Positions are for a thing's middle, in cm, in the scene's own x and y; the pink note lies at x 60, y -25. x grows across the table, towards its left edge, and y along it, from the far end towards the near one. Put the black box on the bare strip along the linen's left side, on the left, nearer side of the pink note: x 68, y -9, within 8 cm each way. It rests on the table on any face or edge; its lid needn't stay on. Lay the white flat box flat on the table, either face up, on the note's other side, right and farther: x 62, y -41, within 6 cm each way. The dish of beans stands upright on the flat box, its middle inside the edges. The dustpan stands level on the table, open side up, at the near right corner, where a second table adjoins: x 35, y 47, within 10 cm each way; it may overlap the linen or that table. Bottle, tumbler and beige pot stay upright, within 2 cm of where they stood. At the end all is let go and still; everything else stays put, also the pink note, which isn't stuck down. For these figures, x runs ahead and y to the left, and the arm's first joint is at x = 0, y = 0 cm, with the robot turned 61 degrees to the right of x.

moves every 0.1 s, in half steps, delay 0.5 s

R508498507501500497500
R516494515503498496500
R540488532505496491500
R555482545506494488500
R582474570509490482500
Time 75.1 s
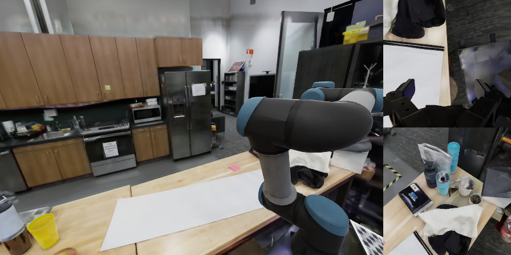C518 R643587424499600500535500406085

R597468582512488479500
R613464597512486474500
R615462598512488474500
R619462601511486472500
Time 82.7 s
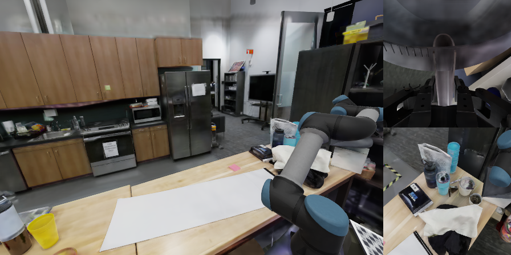C518 R788595476558570458565491575024

R497488499
R497488499
R497488499
R497492499
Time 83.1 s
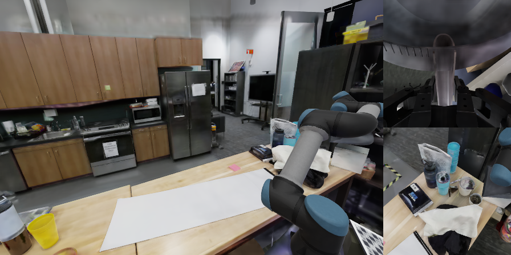C518 R785590474558570458565491575024

R498494501
hold
hold
hold
hold
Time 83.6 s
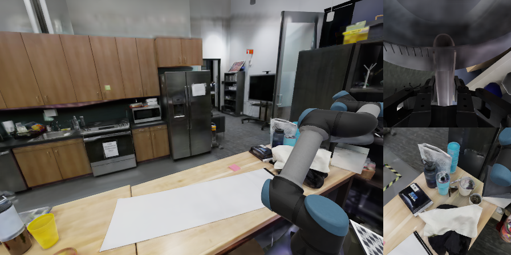C518 R785589474558570459565491575024

R489502501
R479502501500498500490
R448500503500496500490
R424498503500492500490
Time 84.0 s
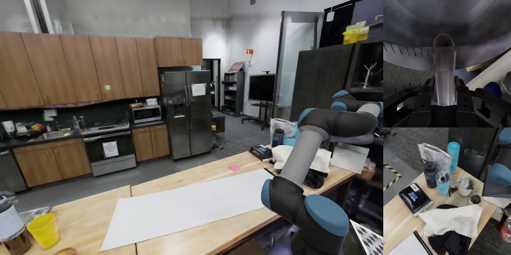C518 R785588474558570459565491575024

R387496505500490500490
R367496506500488500490
R347494509500488500490
R342494509502488499490
R340494508502488499490
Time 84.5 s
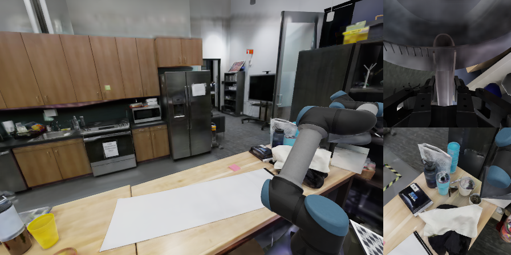C518 R779589474559570459564491576024

R340494508502488499490
R340496508500488500490
R340496508500488500490
R340496508500486500490
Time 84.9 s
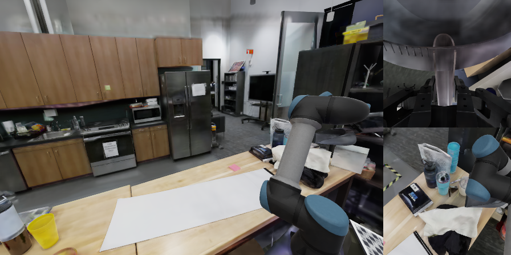C518 R755588475561570464558491581024

R340496508500486500490
R340498508500486500490
R342498507500488500490
R341498505500488500490
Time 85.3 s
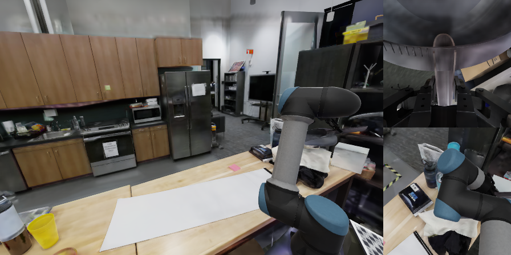C518 R726588477564570469552490585024

R340500503500488500490
R338502500500486500490
R339504497500486500490
R339504493498486501490
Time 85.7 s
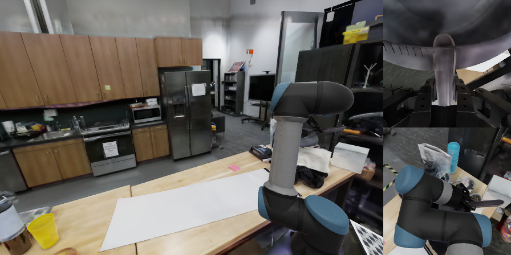C518 R697587478566570475544490589024

R342506489498486501490
R341508483500484500490
R342512480500484500490
R341514474500484500490
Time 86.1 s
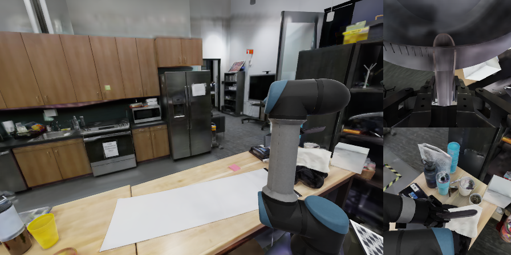C518 R665587479569570481536490593024

R342516471500484500490
R343518464500482500490
R345518463500482500490
R347522458498482501490
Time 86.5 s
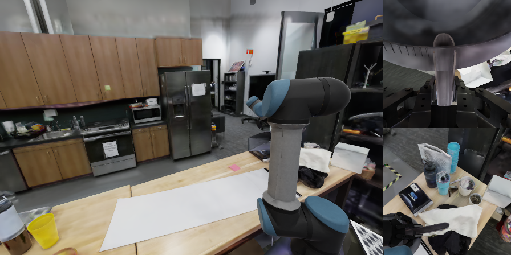C518 R639588477570570487528490595024

R347524453498482501490
R349526448498482501490
R350526445500482500490
R351530443500482500490
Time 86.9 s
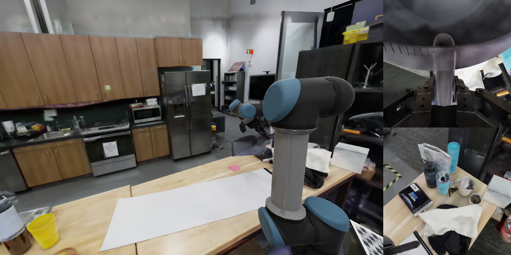C518 R611591472571570494518490598024

R351532443500482500490
R354532439497482499490
R354532436497482499490
R358534430497482499490
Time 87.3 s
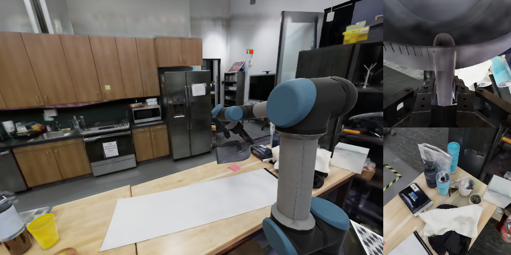C518 R584594463571570502507490599024

R362534424500482500490
R368536414500482500490
R371536406500484500490
R379538400498486501490
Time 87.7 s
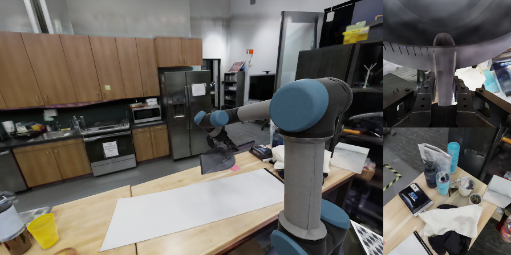C518 R557599453571570511495490599024

R383538394498486501490
R393540387497488499490
R397540381499488498490
R405540375499490498490
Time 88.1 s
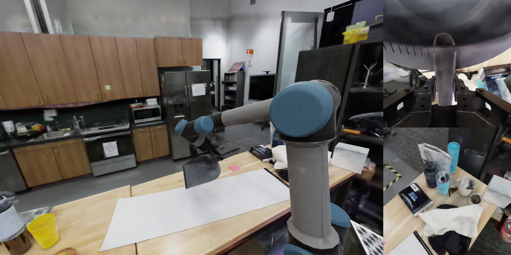C518 R533605438569570519484490598024

R409540370500490500490
R417542367500492500490
R420542365500492500490
R425540372499492498490
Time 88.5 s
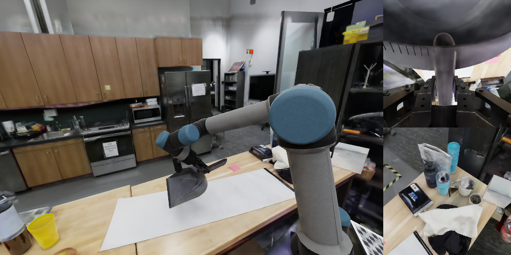C518 R512611419567570524475490596024

R428538377497492499490
R437534395497494499490
R444532407499494498490
R457538429
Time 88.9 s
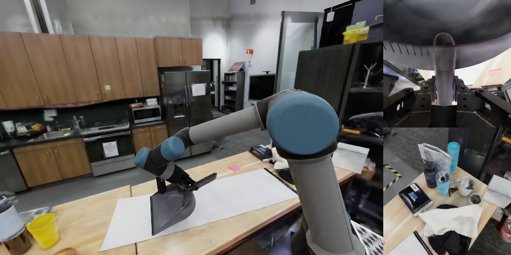C518 R496618396565570529469489595024

R468548442
R482566467
R490576483
R496572495
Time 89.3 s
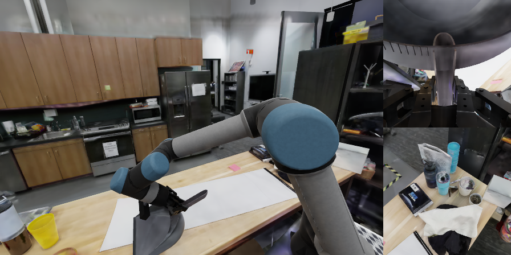C518 R484624375564571531465490593024

R499562498
R501544497
R502534499
R502518499
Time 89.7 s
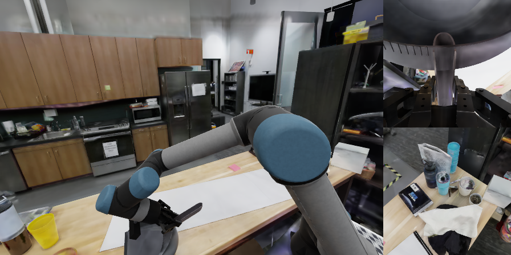C518 R479632366564570533464490593024

R502512499
R502508499
R502508499
R502506499
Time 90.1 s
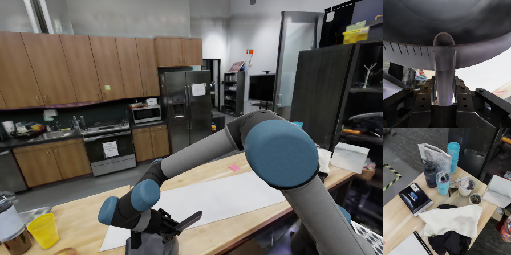C518 R478641366563570533464490593024

hold
hold
hold
hold
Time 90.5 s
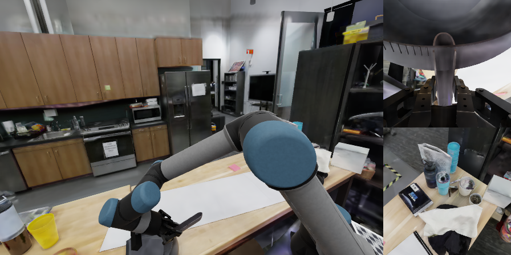C518 R478643365564570532464490593024

R500498500500498500532
R500498500500498500532
R500486500500498500532
R500474500501500502524
R500444500501500502511
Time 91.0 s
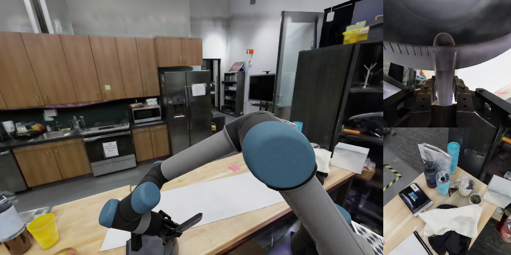C518 R478643365564570532464490593024

R498422501
R501390506
R504378513499500503500
R519376535497500508530
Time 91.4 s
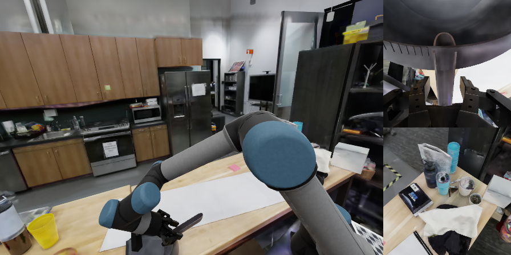C518 R479642365564570533463491592050

R532384553497498512530
R550408578496498515530
R560428589497498517517
R571452608495500518500
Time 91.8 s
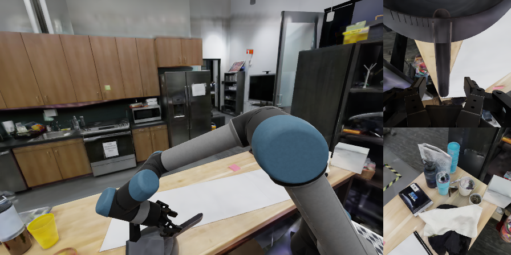C518 R479629366564570532463491593055

R578458618494500520500
R584462626494498520500
R587460627495498522500
R587460627495498522500
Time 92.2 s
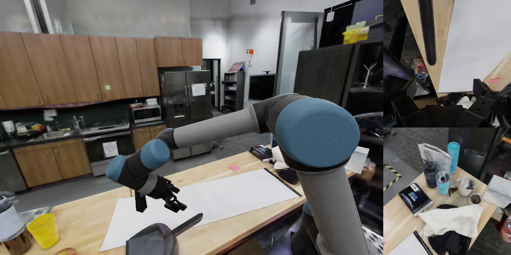C518 R486611376559574531463491593083

R588462629495500522500
R590462628495498522500
R592464627495498522500
R593466624494498520500
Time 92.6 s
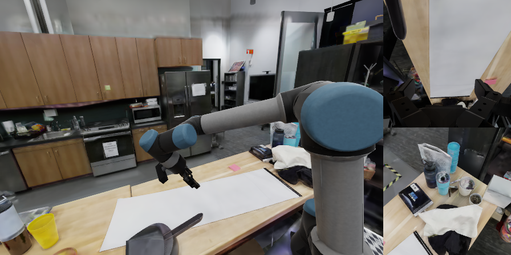C518 R500605396550582528464490593085

R593468622494500520500
R597470620494500520500
R599470619496498520500
R601472618495498518500
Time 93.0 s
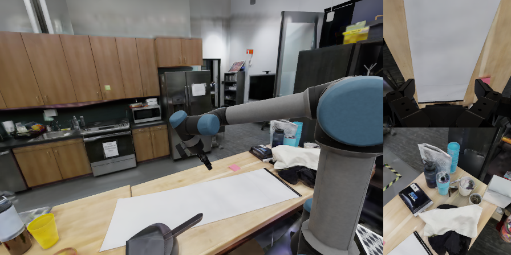C518 R515599420538589525465489593085

R602474616497498517500
R604474616495500518500
R606476616497500517500
R608478615496500515500
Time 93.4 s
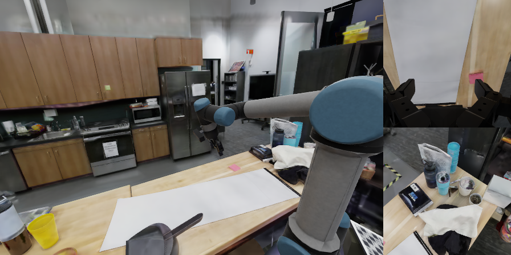C518 R532594442526594521466488593085

R612482613496498515500
R613482612496498515500
R614484609496498515500
R615486607497500512500
